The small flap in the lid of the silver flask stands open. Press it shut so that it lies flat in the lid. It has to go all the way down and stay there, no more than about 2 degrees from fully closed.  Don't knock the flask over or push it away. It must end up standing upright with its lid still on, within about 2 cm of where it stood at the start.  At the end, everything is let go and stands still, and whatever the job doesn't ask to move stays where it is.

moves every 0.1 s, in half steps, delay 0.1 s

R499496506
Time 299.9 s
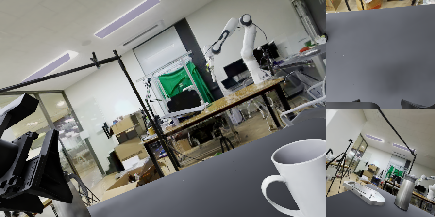C501 R440521335523569569594502466072

R496488524504496498500
R493474553506492497500
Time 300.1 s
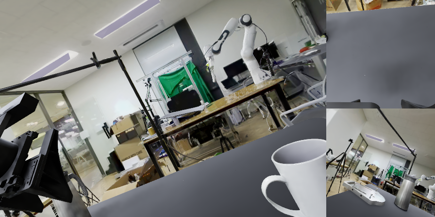C501 R440520336523567570594502467072

R484468586508486497500
R475468615508482497500
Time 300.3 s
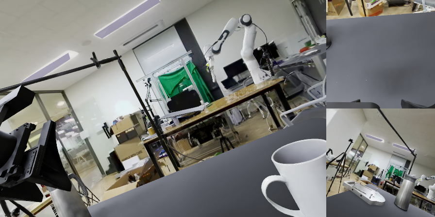C501 R439515342522564574595502470072

R461468636510480497500
R449468652514476495500
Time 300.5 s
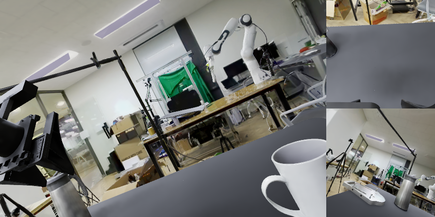C501 R436510353518560578597502475072

R433470661516476494500
R420478665514474495500
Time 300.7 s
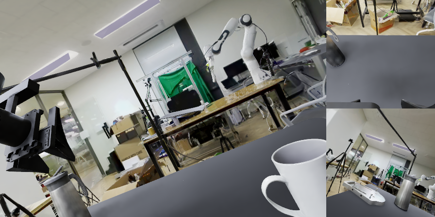C501 R431505367513554583598502483072

R406488666514474497500
R395500659516474496500
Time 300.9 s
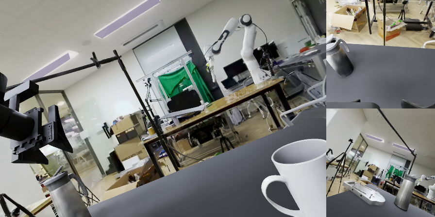C501 R423501382507548588600502491072

R386512648514476497500
R380522630512476497500
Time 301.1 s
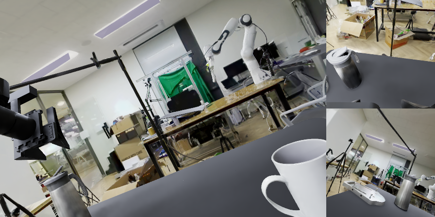C501 R413498395500541591600502499072

R383530614512478497500
R393536595510482497500
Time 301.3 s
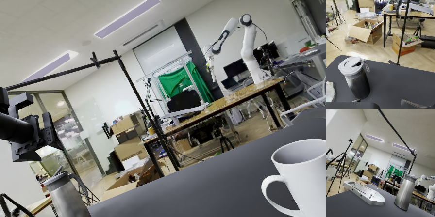C501 R403498405493536593600502506072

R407540577506486497500
R427542559504490496500
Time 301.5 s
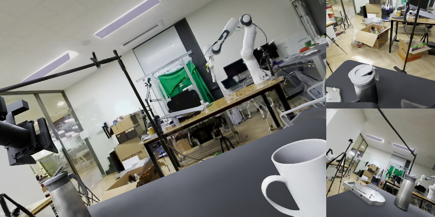C501 R394498411488532594599502512072

R454542541500494496500
R480542524496498496500
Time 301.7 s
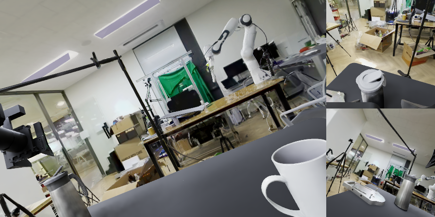C501 R389498414486529594599502515072

R496540517496500496500
R501540512494502497500
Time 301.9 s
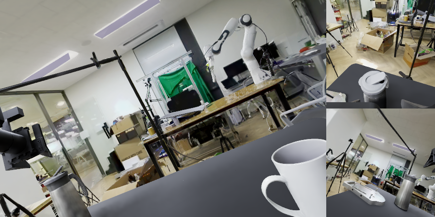C501 R388498415485528595599502515072

R501544512491502495500
R501548510491502495500
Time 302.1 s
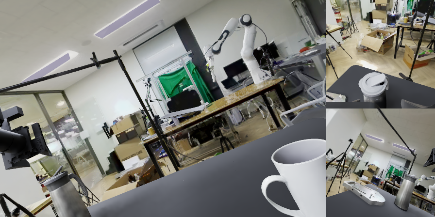C501 R388497415485528595599502515072

R501546510491502495500
R499546508490500497500
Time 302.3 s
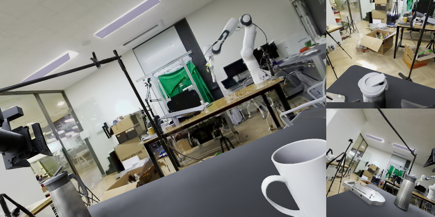C501 R388498415486528595599501514072

R497542508492500497500
R496528504494500499500
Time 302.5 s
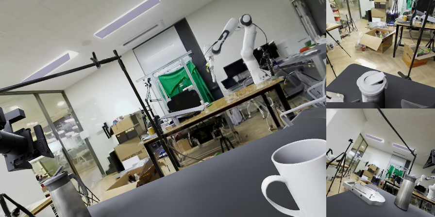C501 R388502416486531594599500514072

R498510498
R498498496
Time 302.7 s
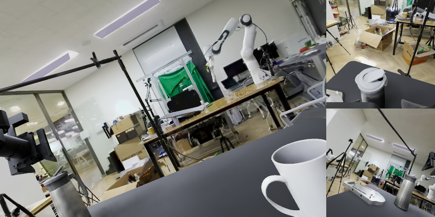C501 R388503417487531594599500514072

R498498496
R500498496
R500498496
R500498496
R500498496
R500496496
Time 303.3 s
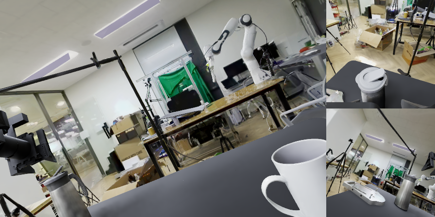C501 R388504417487532594599500514072

R500494496
R500492498
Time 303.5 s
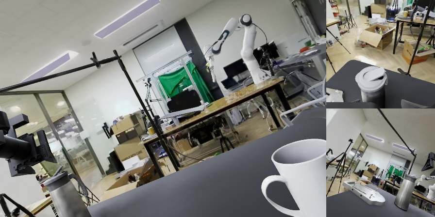C501 R388504417487532594599500514072

R500490498
R500486498
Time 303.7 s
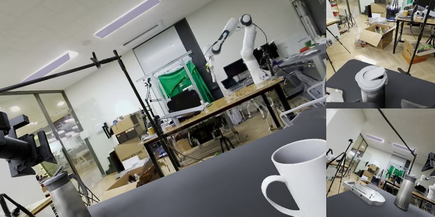C501 R388505416487533594599500514072

R500486498
R500486498
R500486498
R500486498
R500486498
R500486498
R496486524510500501460
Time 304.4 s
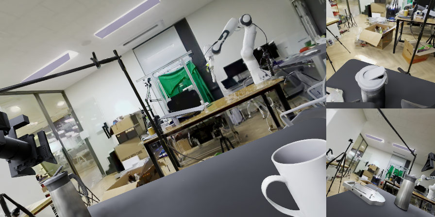C501 R388505416487533593599500514072

R493484549518500502460
R489490571526500503460
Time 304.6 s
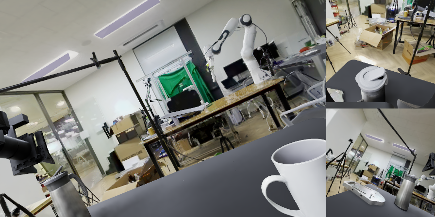C501 R388499418486527595599500514037

R486530586520500504463
R487574590512500501484
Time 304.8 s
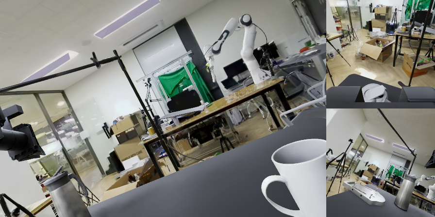C501 R387492423486515598599500514000

R487588592512500501500
R488584580512500501500
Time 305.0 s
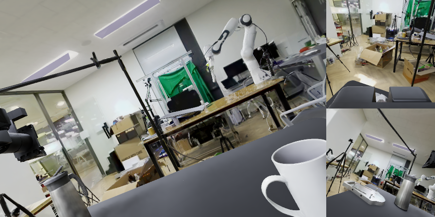C501 R386496430486510598599500514000

R490572565514500503500
R494568545506500501500
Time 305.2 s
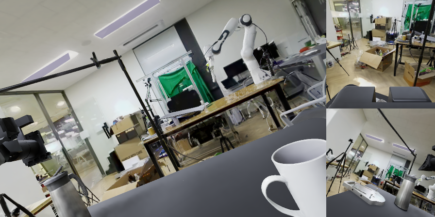C501 R385500435486504599599500514000

R497572530
R498576522492500499500
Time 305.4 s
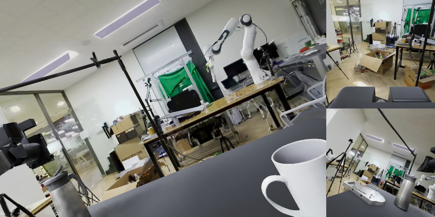C501 R385500437486500599599500514000

R498592516482500498500
R499580512484500498500
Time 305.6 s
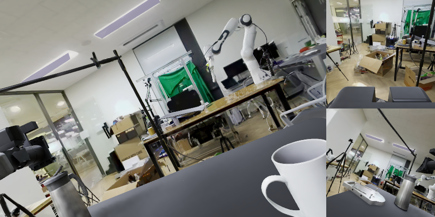C501 R385504437486504599599500514000

R499574514488500497500
R499576514488500497500
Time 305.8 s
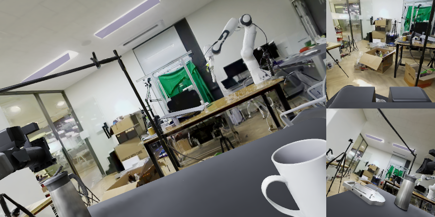C501 R385505437486505599599500514000

R499584514488500497500
R497586514488500499500
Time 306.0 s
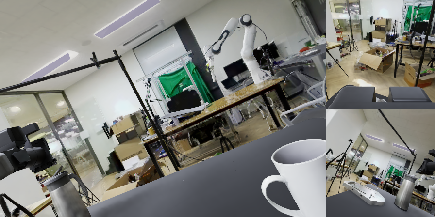C501 R385507438486506599599500514000

R499574510490500499500
R501542506
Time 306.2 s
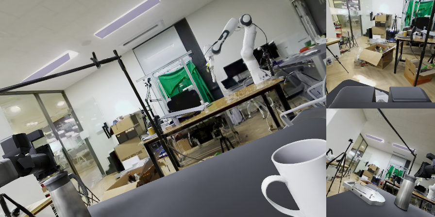C501 R385514439486509599599500514000

R500526502
R500526500
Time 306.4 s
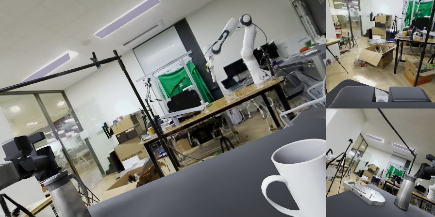C501 R385514439486508599599500514000

R500526500
R500526502
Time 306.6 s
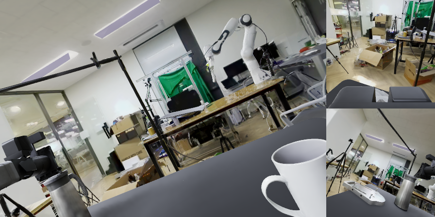C501 R385514439486508599599500514000

R500526502
R500526502
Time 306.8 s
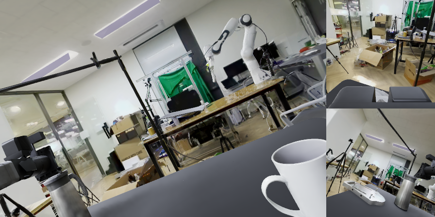C501 R385514439486508599599500514000

R500526502
R500526502
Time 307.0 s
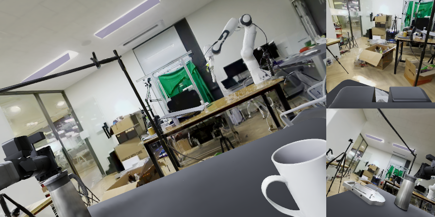C501 R385514439486508599599500514000

R500524502
R500524502
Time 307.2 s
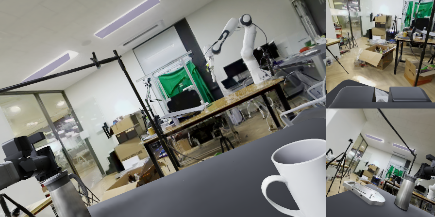C501 R385514439486508599599500514000

R500524502
R500522502
R500522502
R500522502
R500520502
R500520502
R500520502
R500520502
R500518502
R500518502
R500518502
R500518502
R500518502
R500516502
R500496504502500500500
R501476506510500501500
R499452506518500502500
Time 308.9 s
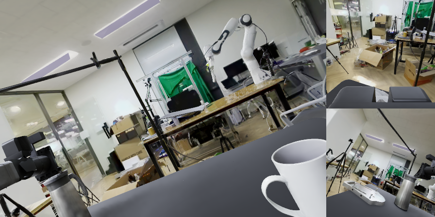C501 R385514439486508599599500514000

R499436508526500503500
R500420502526500503500
